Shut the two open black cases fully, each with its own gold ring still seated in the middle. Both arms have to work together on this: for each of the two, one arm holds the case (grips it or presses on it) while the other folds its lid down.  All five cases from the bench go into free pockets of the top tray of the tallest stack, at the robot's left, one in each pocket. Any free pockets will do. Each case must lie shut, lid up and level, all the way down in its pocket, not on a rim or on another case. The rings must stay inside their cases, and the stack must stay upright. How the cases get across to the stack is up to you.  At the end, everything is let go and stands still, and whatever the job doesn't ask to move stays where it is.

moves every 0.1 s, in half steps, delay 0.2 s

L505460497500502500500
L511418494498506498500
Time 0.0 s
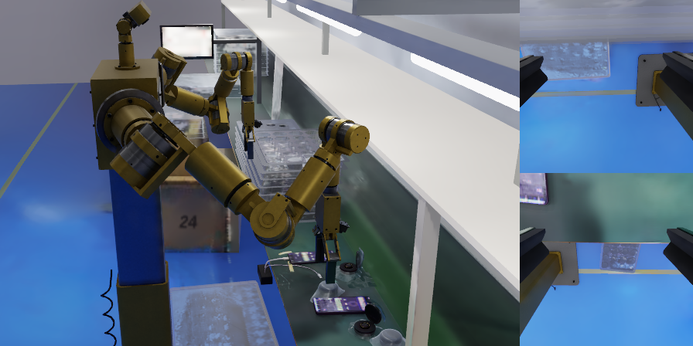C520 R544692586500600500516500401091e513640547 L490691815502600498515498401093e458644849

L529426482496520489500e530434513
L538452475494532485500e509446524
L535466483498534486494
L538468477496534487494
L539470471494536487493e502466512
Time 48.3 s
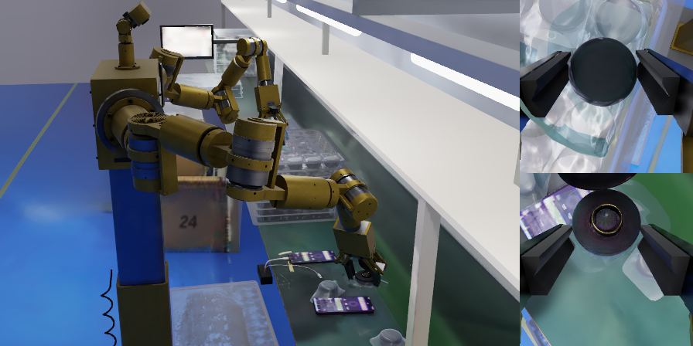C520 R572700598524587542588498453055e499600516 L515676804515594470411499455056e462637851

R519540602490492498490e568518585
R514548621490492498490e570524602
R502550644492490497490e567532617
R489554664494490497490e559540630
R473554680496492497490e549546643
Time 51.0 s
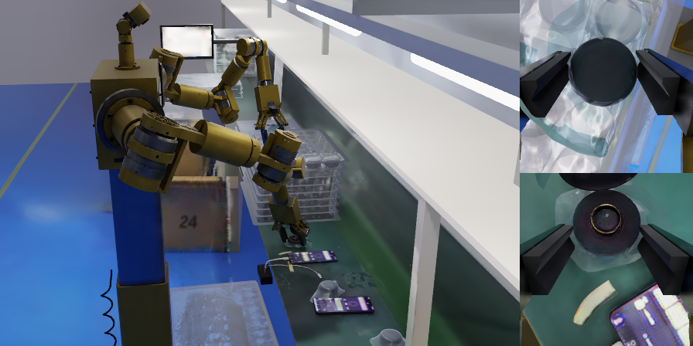C520 R531737723520586546592499461054e509634614 L515676804515594470411499455056e462637851

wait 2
L501510506
L500522512
L498518510
L499516504
L500520502
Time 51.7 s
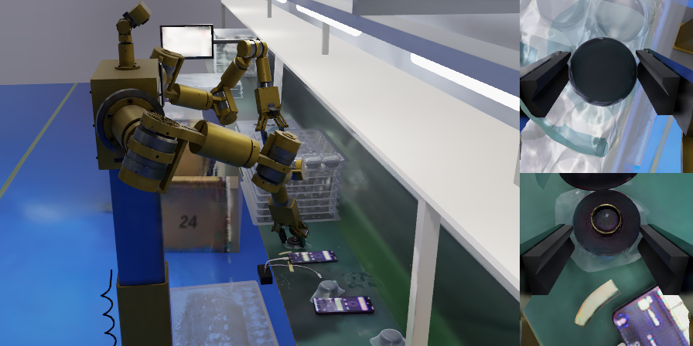C520 R531737723520586546592499461054e509635614 L515678805515594469410499456056e460638852

L498522502
L498520502
L500514500
L500510500
L498508500
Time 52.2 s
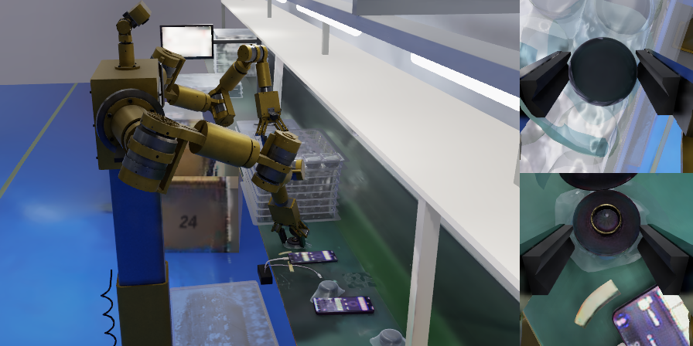C520 R531737723520586546592499461054e509635614 L515683805514594469411499455056e458640852

L498506500
L500504500500500500514
L500502500500500500508
L500502502500500500506
hold
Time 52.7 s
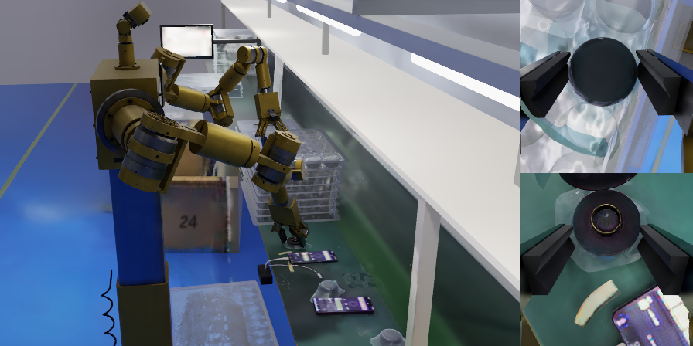C520 R531737723520586546592499461054e509635614 L515684806515594469411500455060e457641853

hold
hold
L503462480500500500460
L508424461500500500460
L521414430501502496460
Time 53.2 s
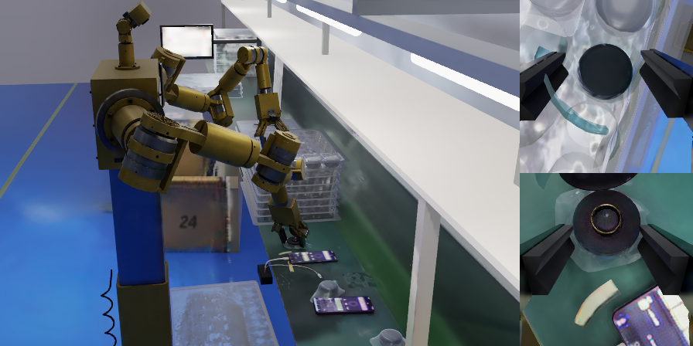C520 R531737723520586546592499461054e509635614 L515683805514594470411499455058e459640852

L524422409501502496468
L523426400498504498484
L523428400
L523428400
L522428398e552426435
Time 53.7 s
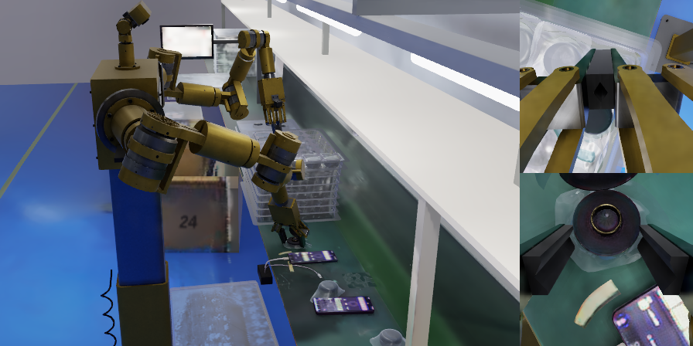C520 R531737723520586546592499461054e509635614 L519666789515594470411499454000e474630841

L513456439e527450466
L506484485
hold
hold
hold
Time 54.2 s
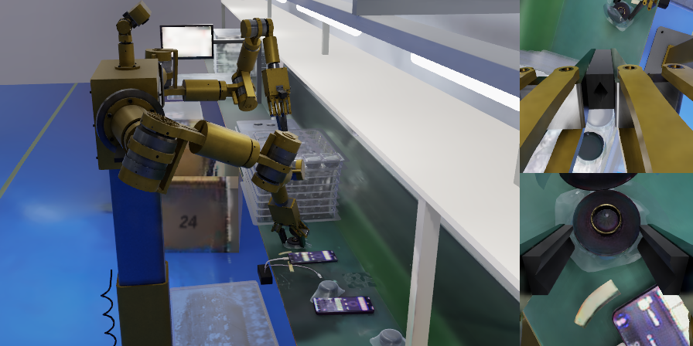C520 R531737723520586546592499461054e509635614 L522654771515594469411500455000e484619829

L506512489e501506494
L520544461497504504500e503524482
L535590432495510507500e501550470
L544638412493512509500e496572457
L545678406495512507500e489588450
L535706414501514504500e480594444
L519712428506518501500e474592443
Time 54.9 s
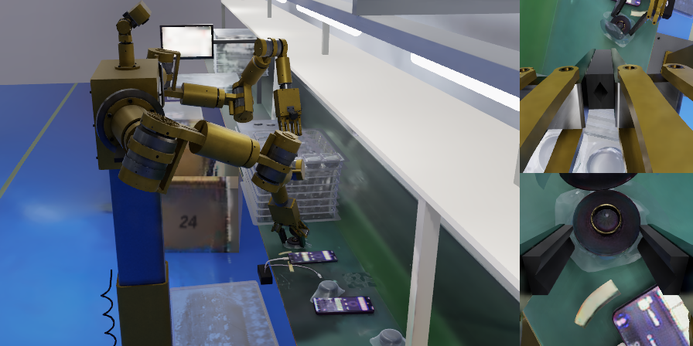C520 R531737723520586546592499461054e509635614 L532674756511593464408496462000e483629823

L502698444507518497500e469584451
L490662460507516497500e469568463
L485602478504510501500e480542475
L489542490e492516489
L496510497
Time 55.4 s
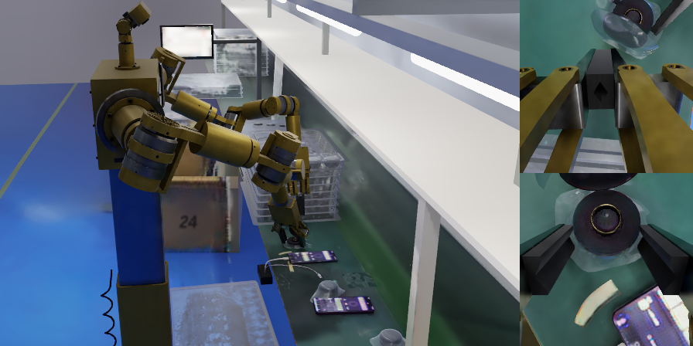C520 R531737723520586546592499461054e509635614 L537720742508594467403500476000e477648812

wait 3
L497502493
L496502485
L494504483502500498500
L495504481
L493504481
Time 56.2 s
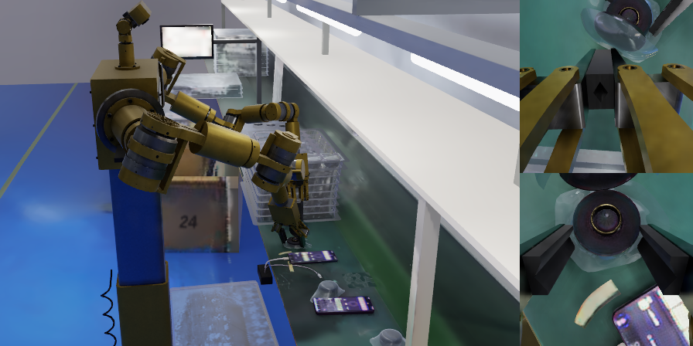C520 R531737723520586546592499461054e509635614 L536723739508594467403500476000e476650810

L493502481
L495500481
L495498481
L495498481
L494500483
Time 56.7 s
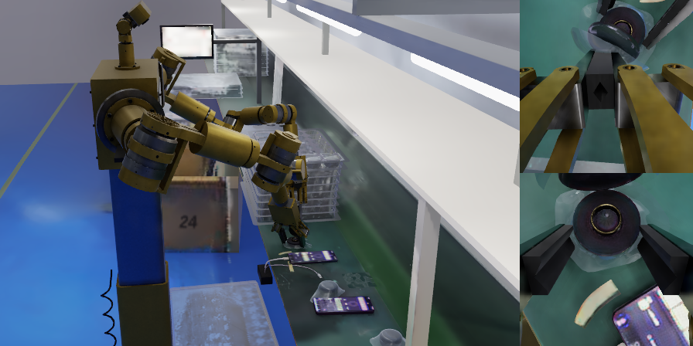C520 R531737723520586546592499461054e509635614 L534724735508594468403500476000e476651807

L494502483
L495504481
L495506481
L494506483
L494508485
